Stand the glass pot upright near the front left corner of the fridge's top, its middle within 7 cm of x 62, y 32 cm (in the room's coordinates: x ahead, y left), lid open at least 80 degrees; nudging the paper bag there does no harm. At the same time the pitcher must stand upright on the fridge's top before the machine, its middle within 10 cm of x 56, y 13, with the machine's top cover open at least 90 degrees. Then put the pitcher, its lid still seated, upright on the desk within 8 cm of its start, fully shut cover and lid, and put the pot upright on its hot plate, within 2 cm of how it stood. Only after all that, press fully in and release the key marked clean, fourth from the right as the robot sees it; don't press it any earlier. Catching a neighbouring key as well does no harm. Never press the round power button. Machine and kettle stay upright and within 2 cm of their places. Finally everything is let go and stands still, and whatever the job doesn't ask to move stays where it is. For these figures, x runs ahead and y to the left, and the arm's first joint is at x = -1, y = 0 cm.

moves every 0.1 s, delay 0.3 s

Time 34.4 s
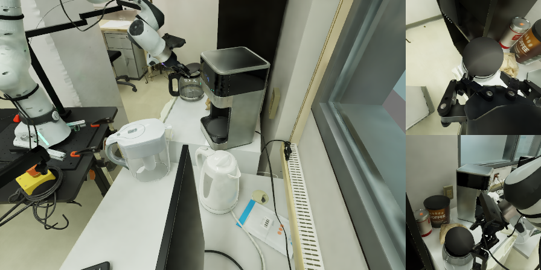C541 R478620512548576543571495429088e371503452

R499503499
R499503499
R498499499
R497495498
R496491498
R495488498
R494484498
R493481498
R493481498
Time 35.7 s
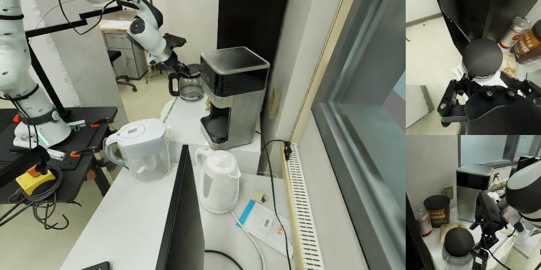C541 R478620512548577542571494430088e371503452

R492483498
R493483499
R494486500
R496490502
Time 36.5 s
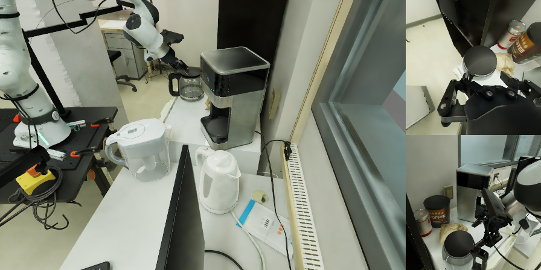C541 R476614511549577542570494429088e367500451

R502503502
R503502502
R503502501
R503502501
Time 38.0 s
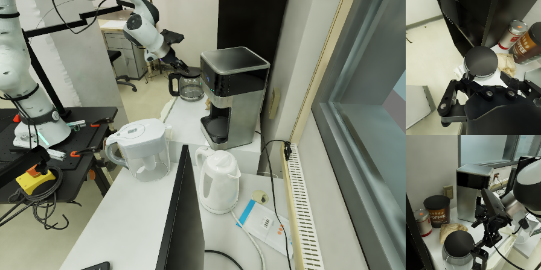C541 R476615511548577543571495430088e367500451

R503503500
R507506500
R509509501500499500500
R509511501
R507511501
R504511502
R501509502
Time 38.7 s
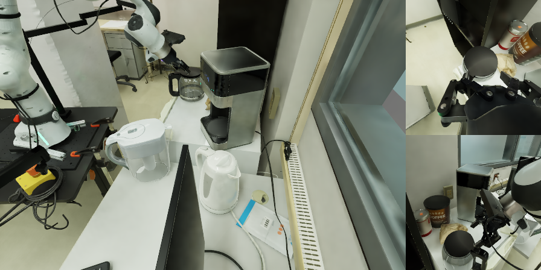C541 R478617511548577543571495430088e369501451

R500508503
R500505503
R499505503
R499505502
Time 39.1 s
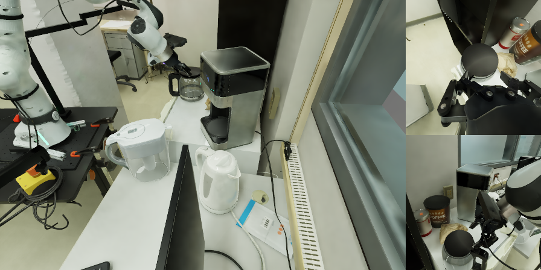C541 R479619511547577543572494430088e371503452

R498505502
R498506502
R498505502
R498505502
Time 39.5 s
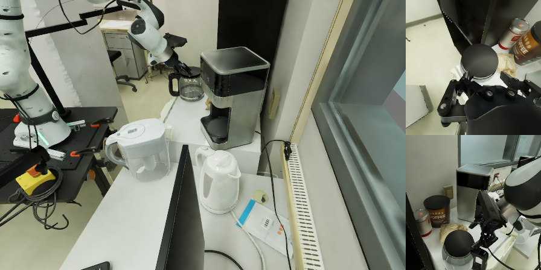C541 R479619511548577543572494431088e371503452

R498505502
R498505502
R498505501
R498505501
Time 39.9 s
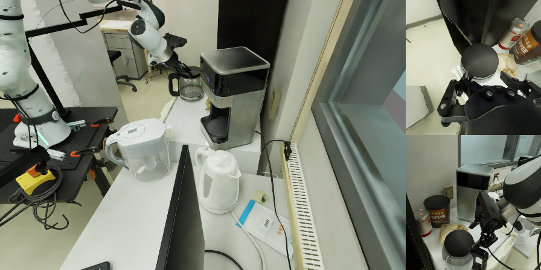C541 R479619511548576543571495430088e372503452

R498505501
R498505501
R498505501
R498505500
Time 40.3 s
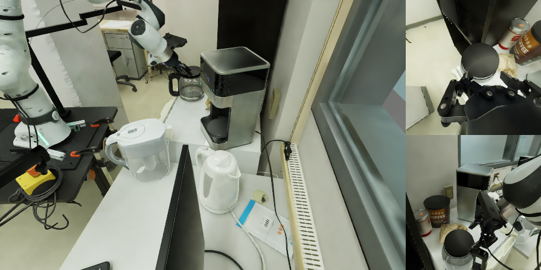C541 R479619512548576544571495430088e372503452

R498505500
R498505500
R498505500
R497500500
R495494499
R493495499
R490495498
R490498498
R490501497
R490504497
R491506496
R492506496
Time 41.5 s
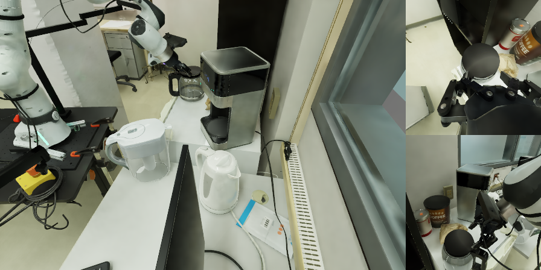C541 R479619512548576544571496430088e372503452

R492506496
R492506496
R493506496
R493506496
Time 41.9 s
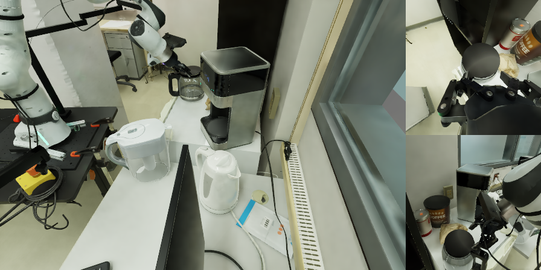C541 R479619512548576544571496430088e372503452

R493506496
R493506496
R493506496
R493506496
R493506496
R493506496
R493506496
R493506496
R495501496
R497497497
R497492497
R498487497
R496482496
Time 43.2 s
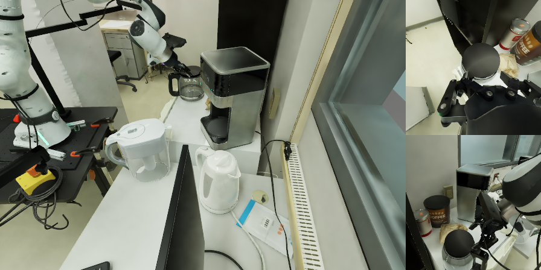C541 R479619512548576544571496430088e372503452

R495478496
R494479495
R493479494
R493480494
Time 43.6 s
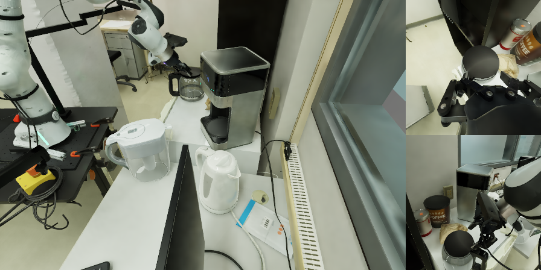C541 R479619513547577544572495431088e372503452

R493481494
R493481494
R493481494
R494481496
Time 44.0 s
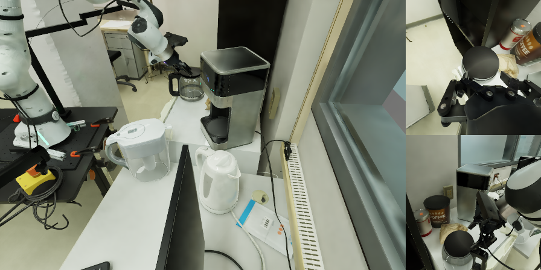C541 R479619513547577543572495431088e371503451

R495483498
R497488499
R499494500
hold
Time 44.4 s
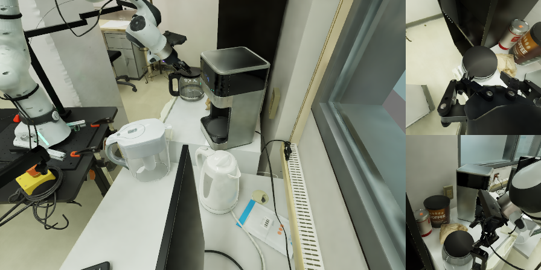C541 R478615511547577543572495430088e369501451

R502504500
R503504501
R503504501
R504503502
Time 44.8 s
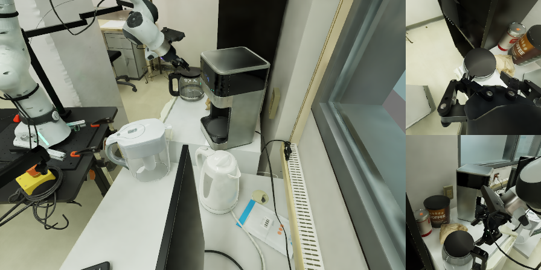C541 R477613511547577544571496430088e366499450

R504503502
R504503502
R504502502
R504501502
R504500502
R503500501
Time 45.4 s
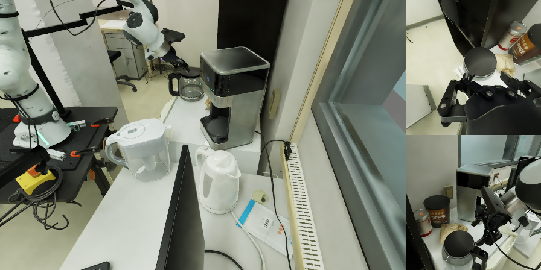C541 R477614511547577543572496430088e367500450

hold
hold
hold
hold
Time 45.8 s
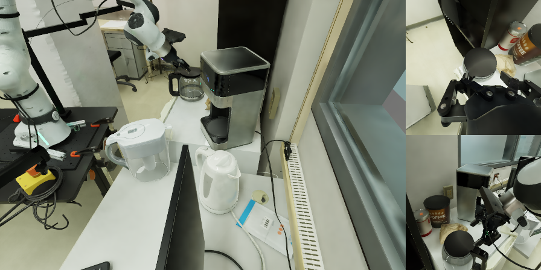C541 R478614512547577544571496430088e367500450

hold
hold
hold
hold
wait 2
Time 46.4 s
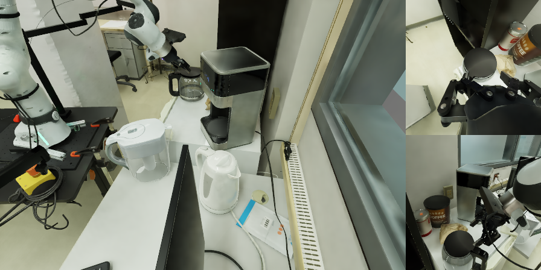C541 R478614512547577544572496431088e368500451

R499504499
R499510499
R499514499500500499500
R501516500
R503515500
R504512501
R504511501
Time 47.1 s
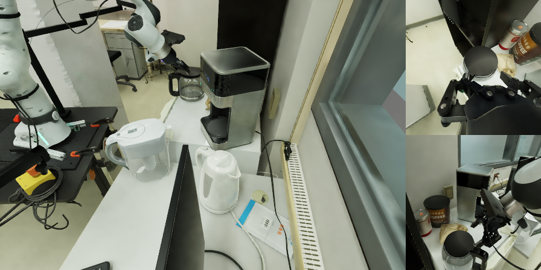C541 R477617511547577544572495431088e369501451

R503509502
R503507501
R502506501
R502505501
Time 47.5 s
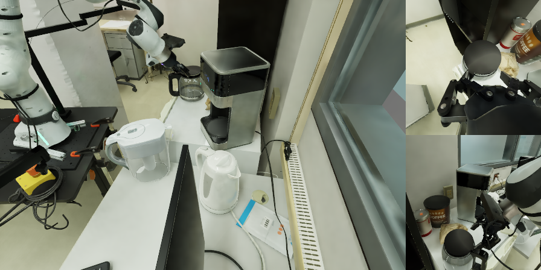C541 R477620511547576544572495431088e371502451

R502505500
R502505500
R502505500
R502505500
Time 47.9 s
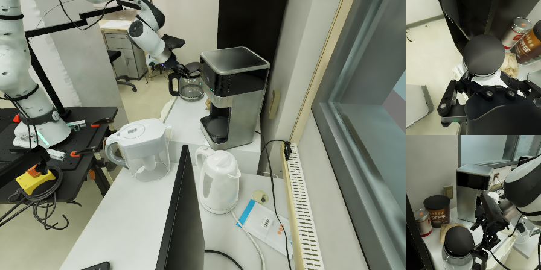C541 R477620511548576544572495431088e371503451

R502504500
R501504500
R500503499
R499503499
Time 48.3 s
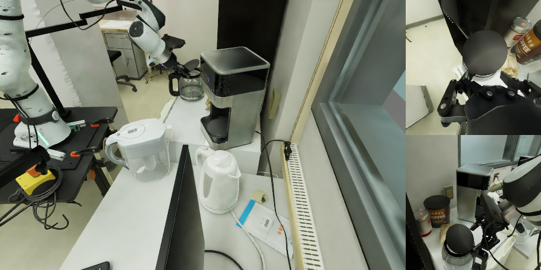C541 R478621511548576544572495431088e372503452

R499503499
R499503499
R499503499
R499503499
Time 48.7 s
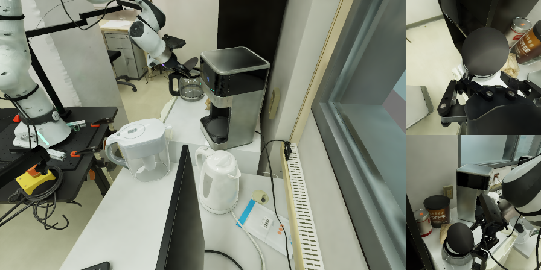C541 R478621512548576544572495430088e372503452

R499503499
R499503499
R500504501499494501500
R502504504499488501500
R502505507499481501500
R502505508500478502500
R499505507501476503500
R498504507500475503500
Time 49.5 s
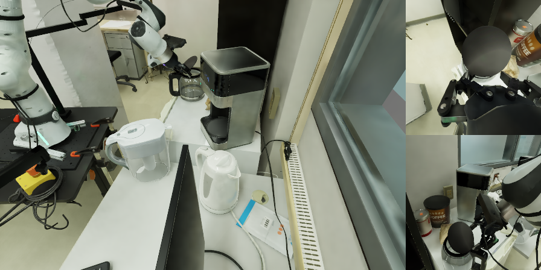C541 R479620513545576547577492437088e373503451

R495497503499475504500
R491490499497475503500
R487482493495476504500
R483474490494478504500
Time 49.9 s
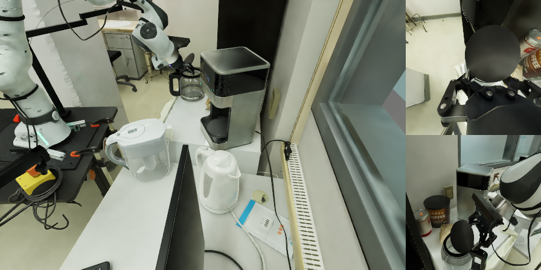C541 R480620515533576556590493457088e374504449

R479468488492479505500
R475463487491479505500
R470461485490479505500
R467462483489478504500
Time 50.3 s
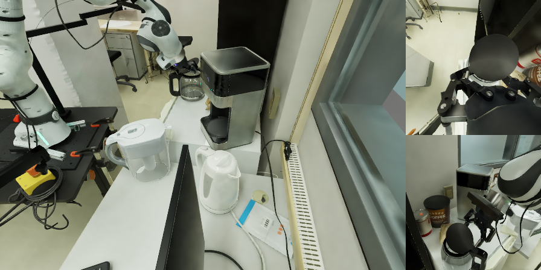C541 R480619513519580557598491480088e375504447

R464466481488479504500
R462470480487480504500
R461475482490486504500
R461479484493492503500
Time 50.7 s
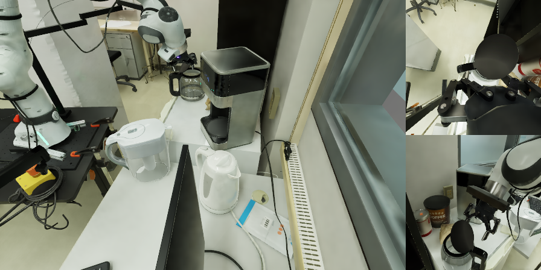C541 R475611510505586551599491506088e371501445

R467484487495497503500
R470488487496498503500
R474489488496499503500
R476490489496499503500
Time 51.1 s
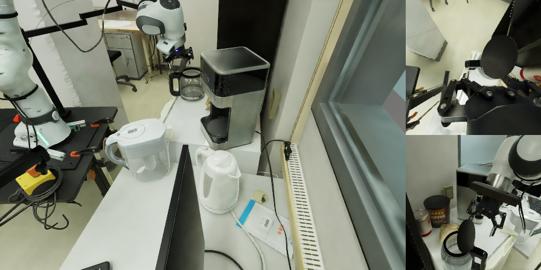C541 R471607508501588547599491515088e369499444

R478490490496499503500
R479490490497499503500
R482489492497500503500
R487489494
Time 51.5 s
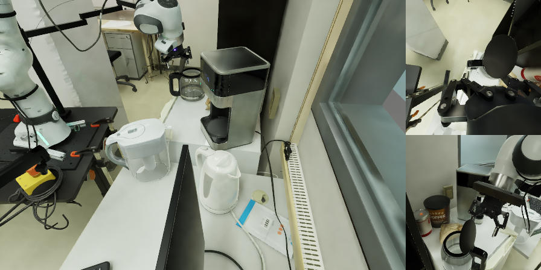C541 R469607507500589546598492516088e367498443

R493492497
R498496499
hold
R503503501
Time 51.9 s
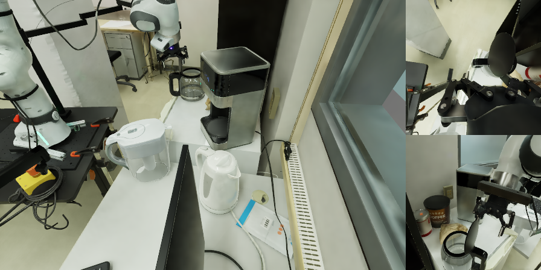C541 R464605505497590544599495516088e364496442

R503503501
R504503502
R504503502
R504503502
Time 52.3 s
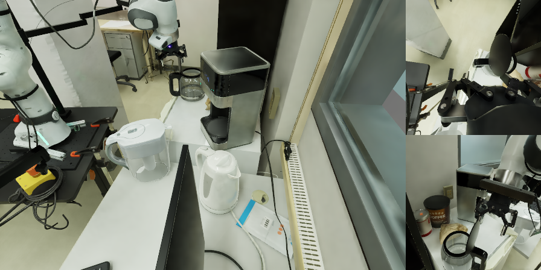C541 R463604505497590544599495516088e362496442

R504502502
R504501502
R504500502
R504500502
R503500501
R502500501
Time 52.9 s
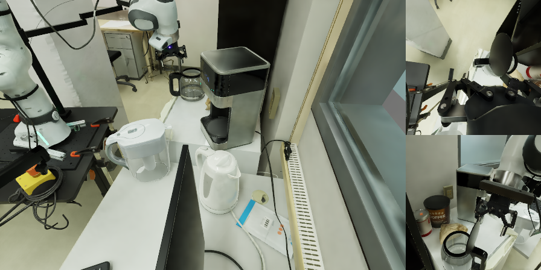C541 R463605505497590543599495516088e363496442

hold
hold
hold
hold
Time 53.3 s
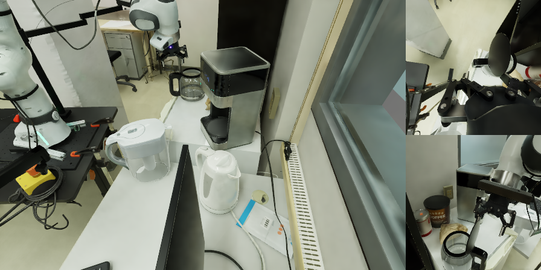C541 R464605505497590544599495516088e363496442

R501491490
R502482480
R504468462503502499500
R503456447506504499500
R500450429514512496482
R497449418521519494482
R490456411524525493473
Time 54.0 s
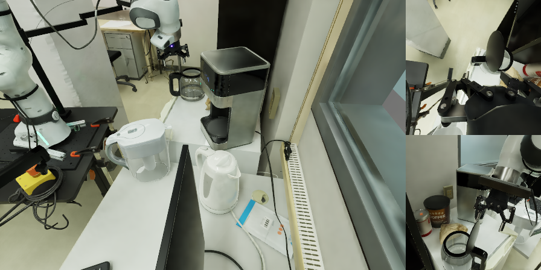C541 R468600498499590544599494514088e361495439

R484463408524528492483
R483468409522530492478
R485472411519531492487
R492475411517534493473
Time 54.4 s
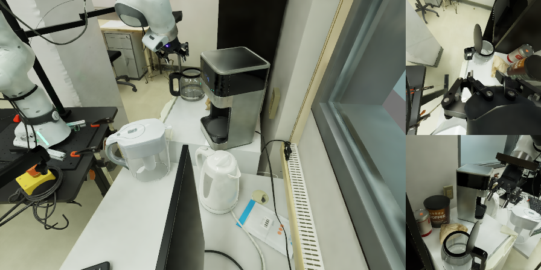C541 R472586468519577561598488485056e349491431

R498478411515537494483
R514481415515542497466
R527483420516547499475
R545488446514543502474
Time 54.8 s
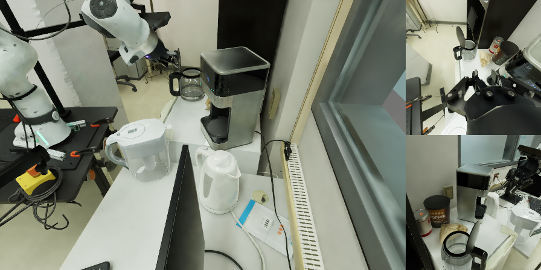C541 R472579443541566563589487455035e340489426

R558493469512537504484
R556498491508524504493
R553503504505514503500
R537506504503508502500
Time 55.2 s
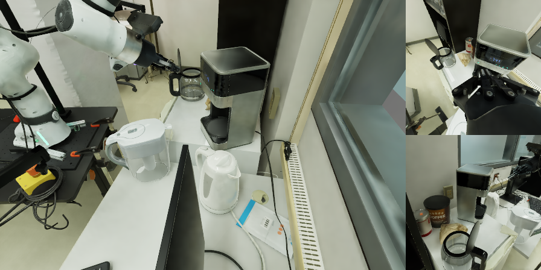C541 R482573423566558549562495422000e339489425

R523506499502506501500
R512504495501505500500
R506500495501505499500
R503499496501505499500
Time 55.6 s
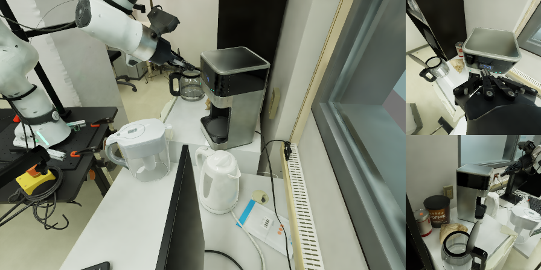C541 R494574425568558545556500417000e347490426

R502499496501504499500
R501500498501503499500
hold
hold
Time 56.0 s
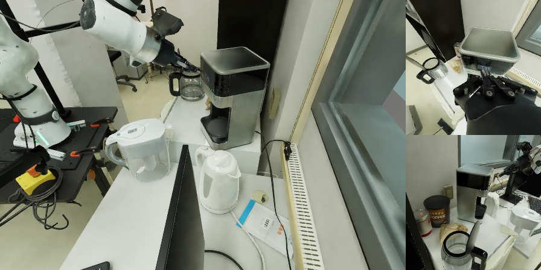C541 R495574424569558544553500415000e349491426

R498502501
R498502500
R498502500
R498501500
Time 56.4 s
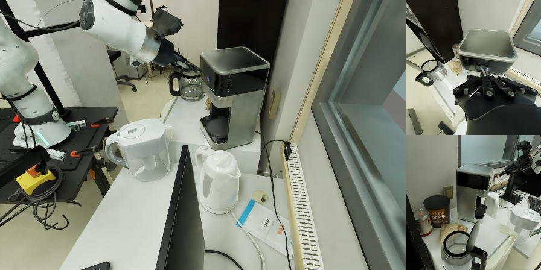C541 R496574424570557543551501414000e349491426

hold
hold
hold
hold
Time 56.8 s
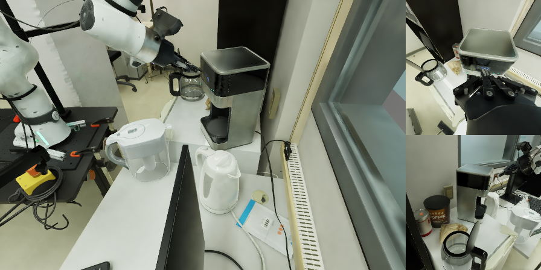C541 R495574424570557543552500415000e349491426

R506499502
R512499505
R519499508
R526500509
R529501509
R529501508
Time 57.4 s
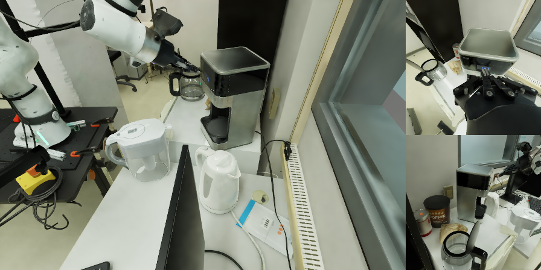C541 R496574425570557543552500415000e350491427

R524501505
R519500502
R515494501
R512489500
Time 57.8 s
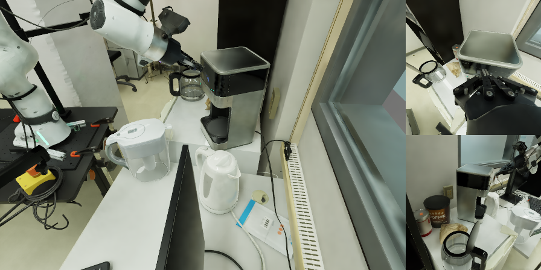C541 R501574428570557543553499415000e353492427

R511483501
R510480502
R516466504
R522454506
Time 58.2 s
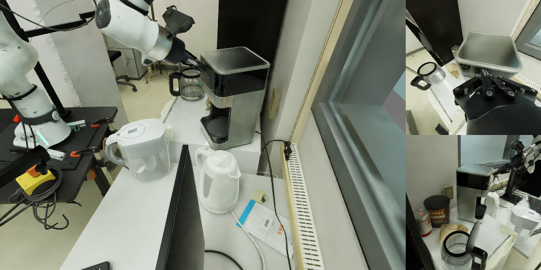C541 R503574428570557543553499415000e355492428

R529442510502501498500
R533435513503500496500
R537438515504500495500
R539444515505499495500
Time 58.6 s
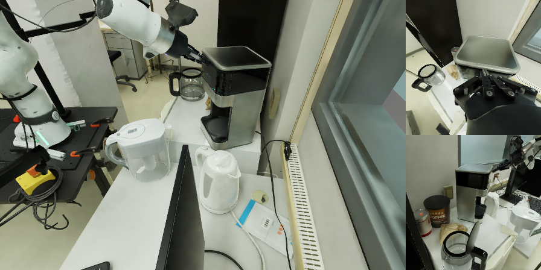C541 R507565428571557542552499414000e355492428

R546453516505499496500
R552461518505499496500
R560470520505498496500
R565476522505498496500
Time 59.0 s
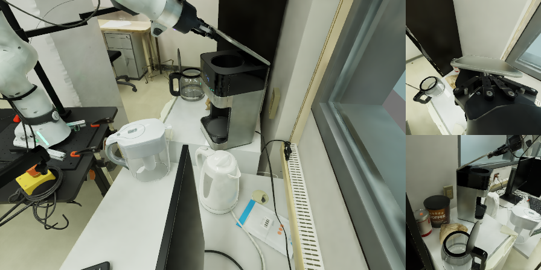C541 R516546432576549543551498414000e357493429

R569484523505498498500
R571488523504499499500
R564493520503499500500
R556497517
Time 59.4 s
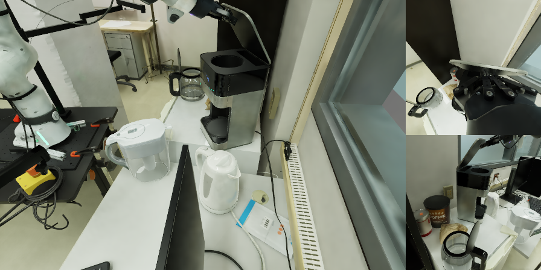C541 R531538437578544545551498414000e367497430

R545500513
R537501510
R525501506
R516501504500498502500
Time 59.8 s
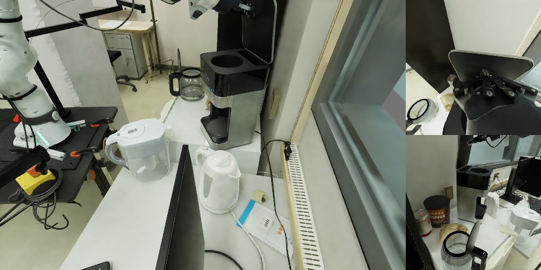C541 R547536443579541545550499414000e380505432

R510501502500498503500
R506500501500498503500
R504500500500498503500
R503501499500498503500
